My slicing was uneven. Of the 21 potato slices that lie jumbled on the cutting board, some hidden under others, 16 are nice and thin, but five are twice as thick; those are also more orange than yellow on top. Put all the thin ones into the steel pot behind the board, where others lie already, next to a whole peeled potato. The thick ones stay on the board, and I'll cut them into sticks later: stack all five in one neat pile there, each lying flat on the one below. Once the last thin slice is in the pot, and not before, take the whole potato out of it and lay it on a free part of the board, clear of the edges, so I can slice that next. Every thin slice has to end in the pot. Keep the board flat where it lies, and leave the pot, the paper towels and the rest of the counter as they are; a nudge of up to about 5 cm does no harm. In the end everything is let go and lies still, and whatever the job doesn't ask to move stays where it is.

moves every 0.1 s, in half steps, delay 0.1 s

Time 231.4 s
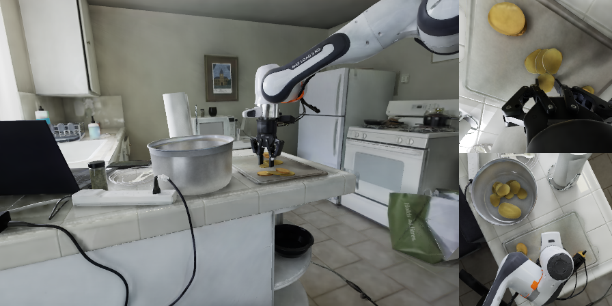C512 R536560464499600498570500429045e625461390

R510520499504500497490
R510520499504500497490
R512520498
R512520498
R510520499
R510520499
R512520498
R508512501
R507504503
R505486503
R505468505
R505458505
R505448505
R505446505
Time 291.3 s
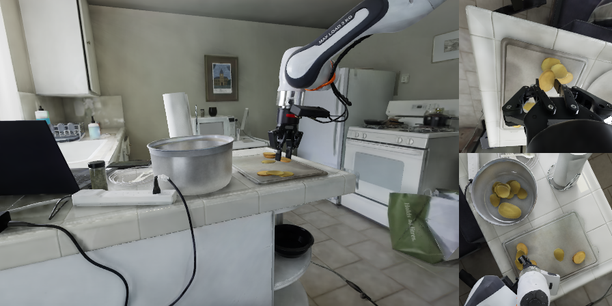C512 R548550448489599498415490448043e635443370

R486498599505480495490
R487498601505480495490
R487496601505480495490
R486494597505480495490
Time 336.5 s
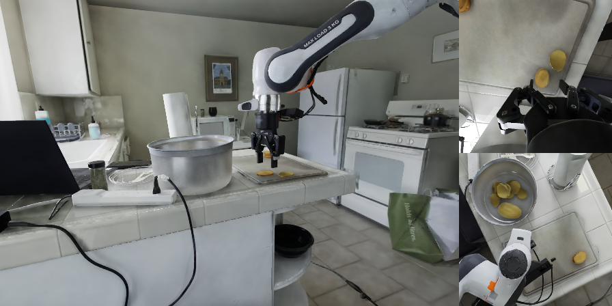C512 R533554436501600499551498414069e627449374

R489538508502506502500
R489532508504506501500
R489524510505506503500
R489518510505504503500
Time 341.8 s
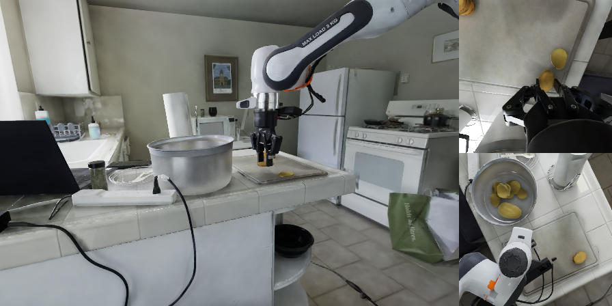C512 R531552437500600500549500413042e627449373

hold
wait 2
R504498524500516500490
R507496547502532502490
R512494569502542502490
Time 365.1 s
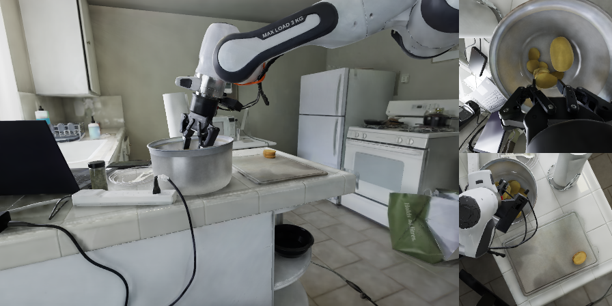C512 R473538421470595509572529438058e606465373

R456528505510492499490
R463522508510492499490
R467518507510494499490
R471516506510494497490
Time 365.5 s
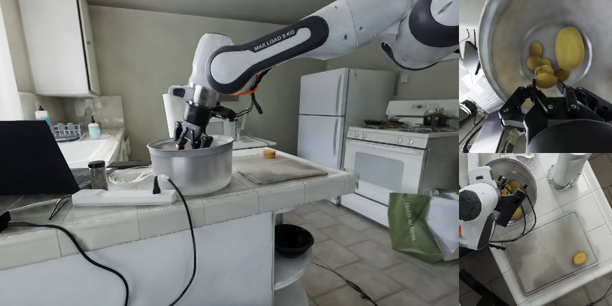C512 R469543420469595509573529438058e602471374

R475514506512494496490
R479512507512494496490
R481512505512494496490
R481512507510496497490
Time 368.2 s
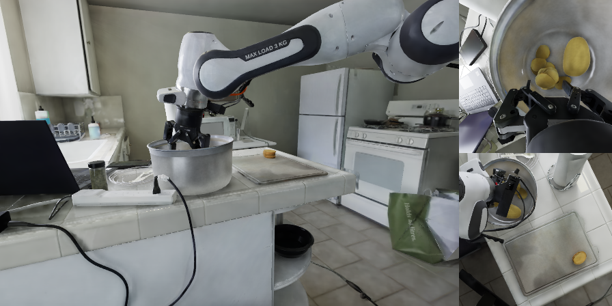C512 R468544422479596521587528460085e596477371

R521484505526462472500
R519488505524462472500
R519490507522464470500
R519494507522464470500
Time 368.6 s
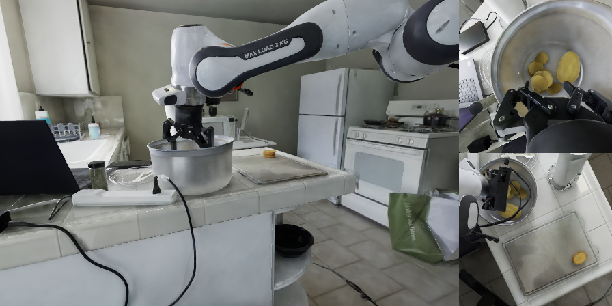C512 R472541423490594532597516482088e595478368

R517494508522464468500
R515498508520462469500
R515498506520464469500
R515500508519464467500
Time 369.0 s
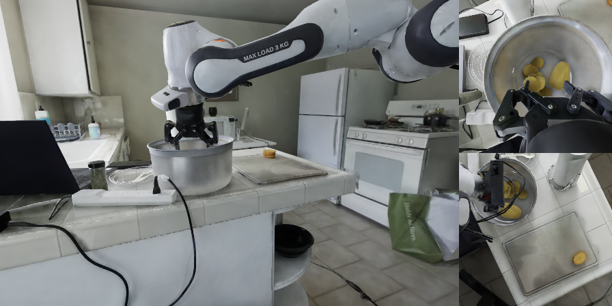C512 R476540424499591541600501500088e593478366

R517500508519464467500
R517500506517464465500
R517500506517466465500
R511500504512474474500
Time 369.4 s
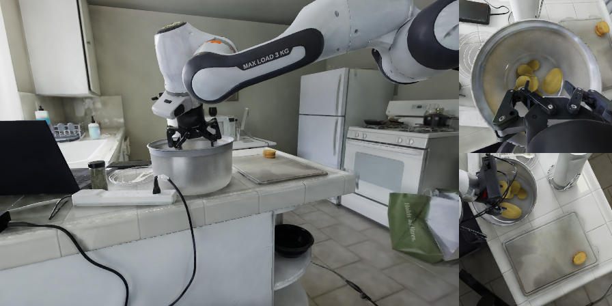C512 R480539425507586550597483516088e592479363

R507502503509478476500
R507502503509480476500
R507502505507482479500
R505502503506484483500
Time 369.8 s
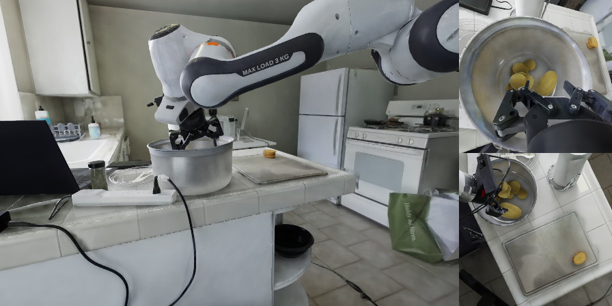C512 R482539426511583554593472523088e591480362

R507502503502488486500
R509502505498492488500
R507500503499494492500
R500502502499496496500
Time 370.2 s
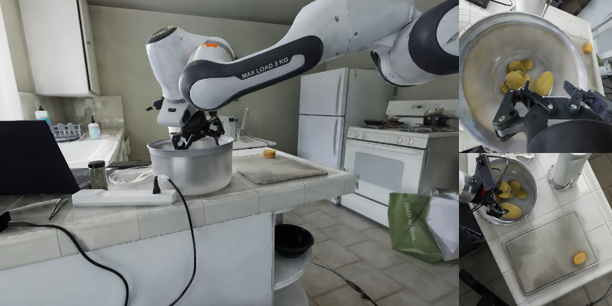C512 R484539427515582556590466527088e591481361

R498504500
R498504498
R498504498
R498504498
R498504498
R498504498
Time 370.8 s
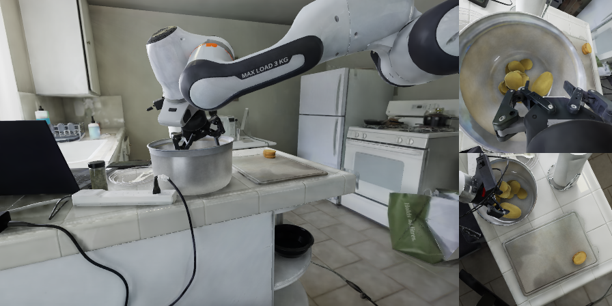C512 R484539427515582556590465528088e591481361

R496502499
R496502499
hold
hold
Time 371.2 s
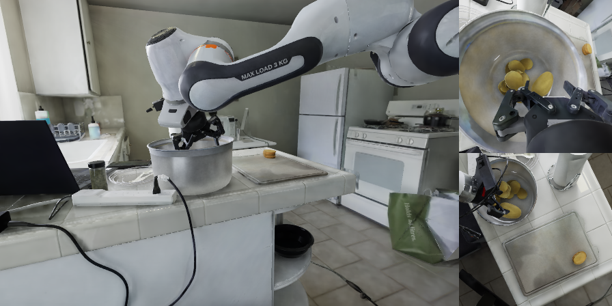C512 R484539427515582556589465528088e591481361

hold
hold
hold
hold
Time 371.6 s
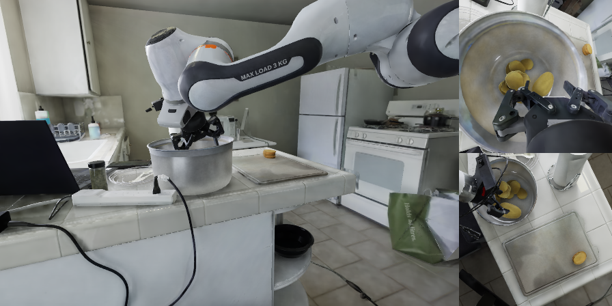C512 R483539427515582556589465528088e590482361

R500500498496512511500
R498500498495524521500
R496500499492536529500
R494498499489542536500
R492496501487542538500
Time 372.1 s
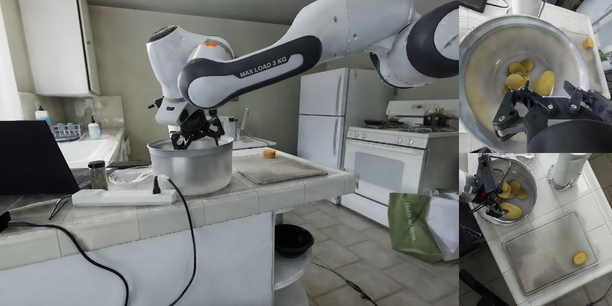C512 R483539426513584553595474517088e591482362

R490496503487544538500
R492494503486542539500
R492492499483542537500
R491492497481542537500
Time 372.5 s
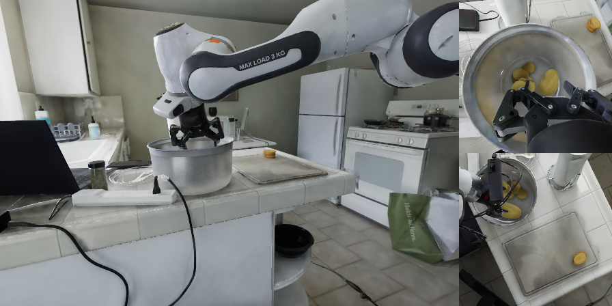C512 R481539428509588547599490500088e591481364

R493490495481542535500
R493492495479542534500
R493492493479542534500
R493494493476542532500
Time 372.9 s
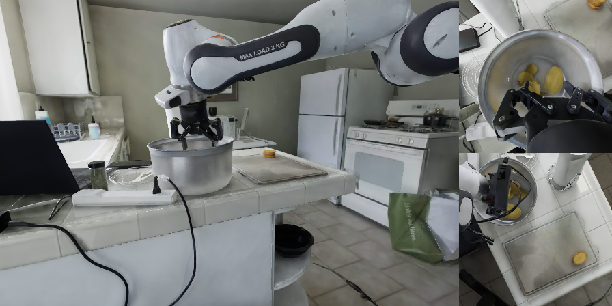C512 R480538428503592539598505481088e593480366

R493494491476542530500
R495494491474540528500
R495494491474540528500
R495494491474542526500
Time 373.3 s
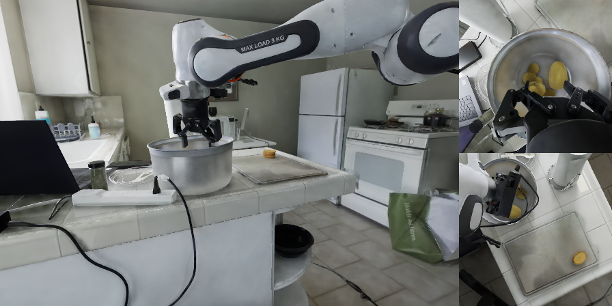C512 R478538429497596529591515462088e594480369

R496494488473542524500
R498496486471542523500
R498498486471542523500
R500500486471542521500
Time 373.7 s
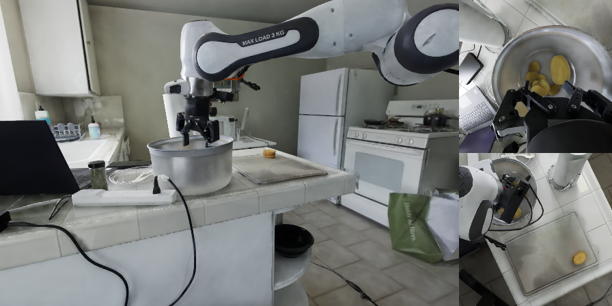C512 R477538429490598517579519441088e596480372

R504502485470542517500
R508506483470542513500
R509508480469544511500
R511512478469544509500
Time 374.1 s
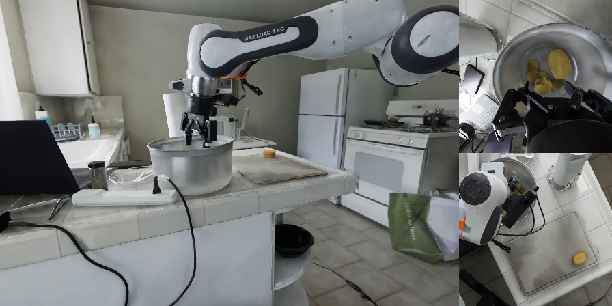C512 R477538429485599507565515425088e597480375

R513518478467544507500
R515520478466546505500
R517522477468546501500
R519524477471538498500
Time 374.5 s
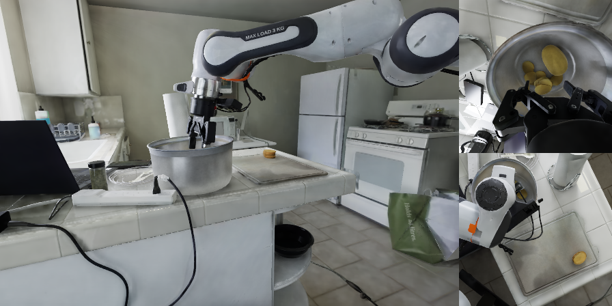C512 R478541428483598497548506412088e598480377

R519524475477530495500
R517520475481522495500
R517518475485516494500
R515516476487512496500
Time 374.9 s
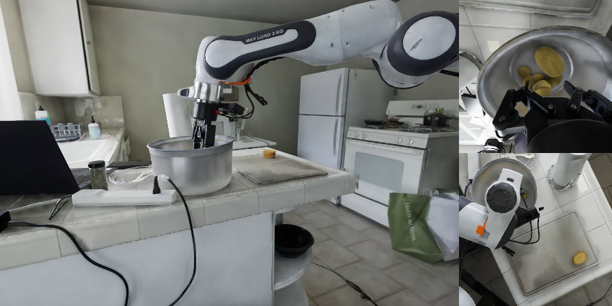C512 R479544426484598491539498408088e598481378

R515514478489510496500
R517514477489510496500
R515510480491508495500
R513506482491508497500
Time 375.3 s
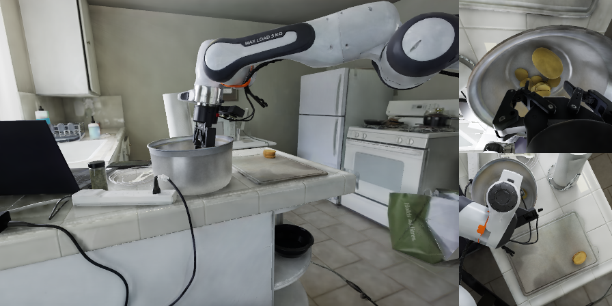C512 R480547425486599490538496408088e598481378

R512502484492508499500
R510500484492508499500
R510500484492508499500
R510500484492508499500
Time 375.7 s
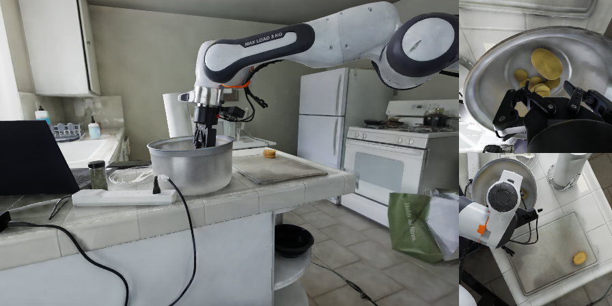C512 R480547425486599490538496408088e598481378

R510500486494506499500
R511498490496504499500
R509496493
R505496495
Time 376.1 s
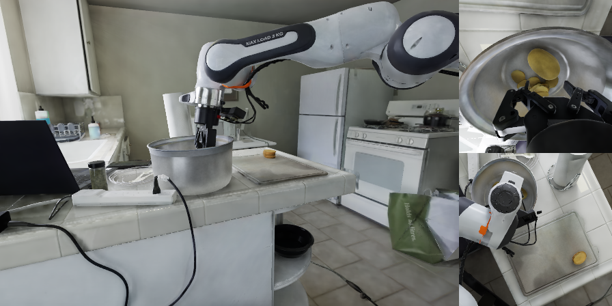C512 R481547424486598487535493407088e599480379

hold
hold
R496502503
R495504505
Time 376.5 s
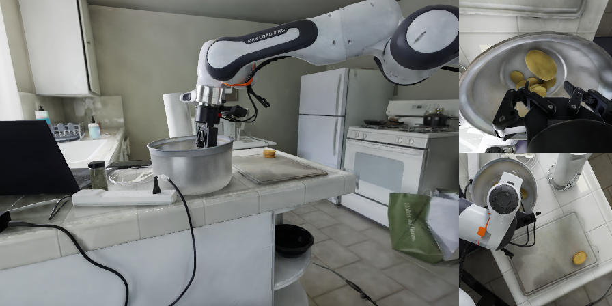C512 R482546423487598487535492407088e600478379

R495502505
R497502505
R497502505
R496502503
R496502503
R496502503
R496502503
R496502503
R496502503
R496502503
R496500503
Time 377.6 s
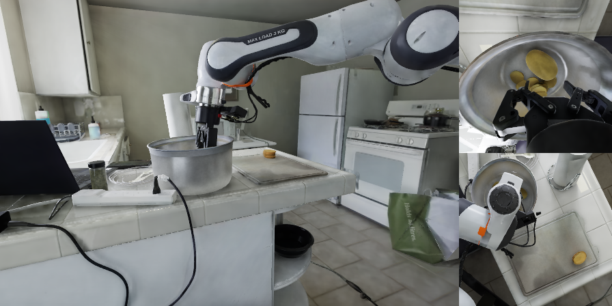C512 R482547423486598487535492407088e600479379

hold
hold
hold
hold
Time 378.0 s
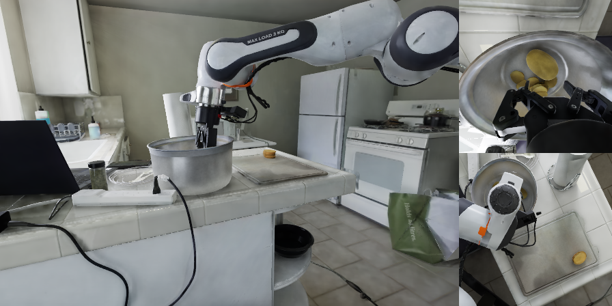C512 R482547423486598487535493407088e600479379

hold
hold
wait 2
R499514494500502498500
R497528492
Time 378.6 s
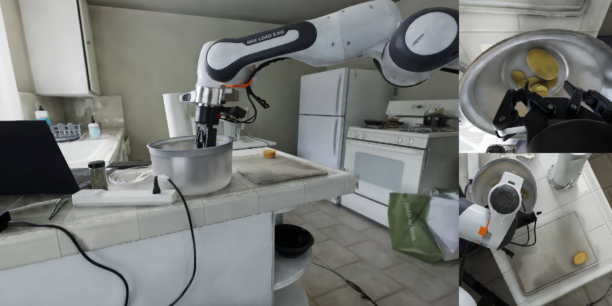C512 R481547423486598487535493407088e599479379

R495542491498506498500
R493548493498508498500
R493546495500508498500
R496540499500506500500
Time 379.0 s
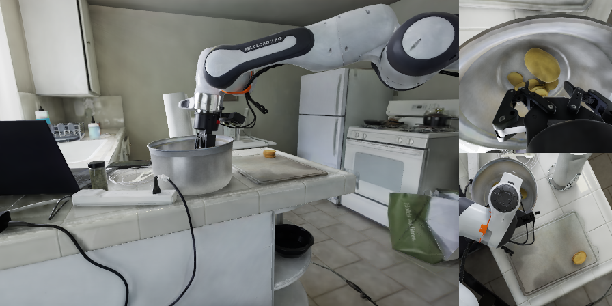C512 R481552422487598486534491406088e598481379

R498530500
R500522500
R503512508
R506506515502506502500
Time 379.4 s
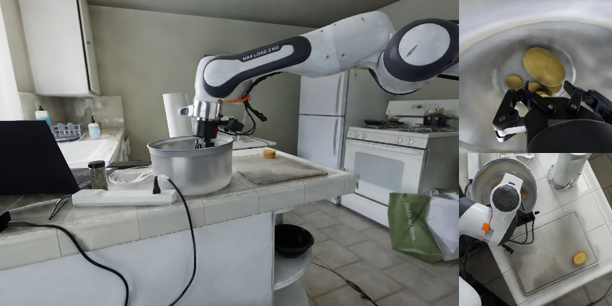C512 R480557422487598486533491406088e597483379

R503500520506508501500
R501500522508510501500
R502500516506510501500
R500500514510512501500
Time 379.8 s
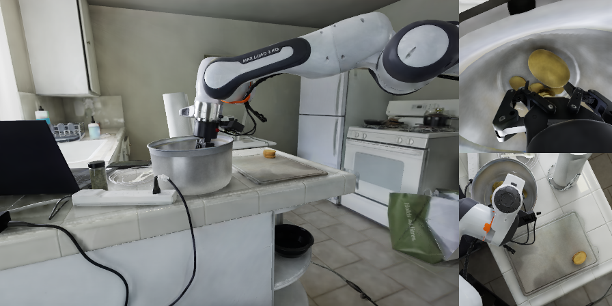C512 R480557425485598488531493405088e597484379

R498500514514514498500
R500500512512512498500
R502500514516512496500
R503498518518514495500
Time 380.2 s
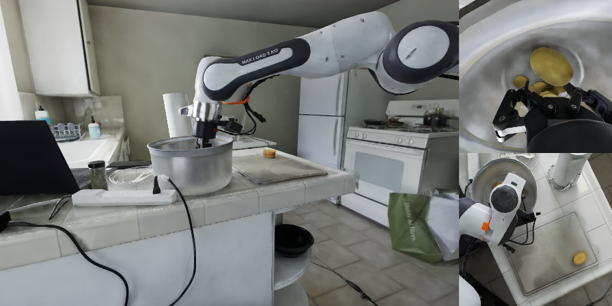C512 R478557426484598492526496404088e597484379

R505498518516514496500
R504498516516514496500
R506496513512510498500
R508496513510506499500
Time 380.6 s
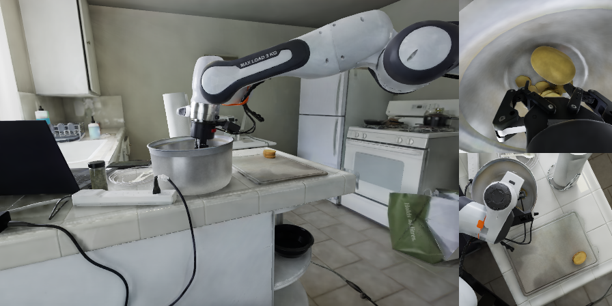C512 R477557427485599498521501402088e596484377

R510498511506504499500
R514498510506504497500
R514498510506504497500
R513498508506504497500
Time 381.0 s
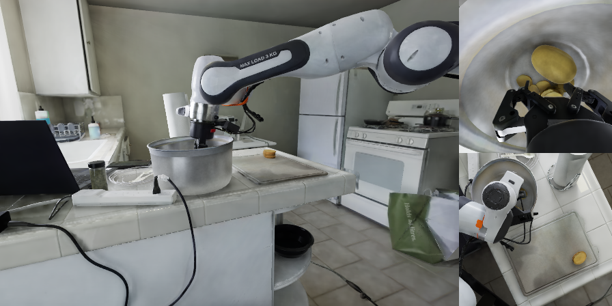C512 R477557428485599499520502402088e596484377

R511498504
R510498502
R510500501
R510500501
